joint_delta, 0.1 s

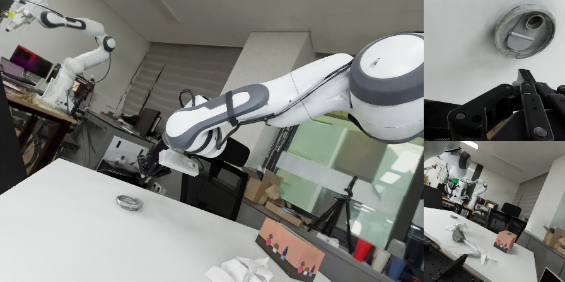R joints 25 62 3 -67 -8 154 11, 764 391 91, 39 15 -91, -37 93 0, 0. Camera 43 465 261, 95 -31 7, -30 -85 44

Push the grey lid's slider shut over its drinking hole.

R482577527581502504431500
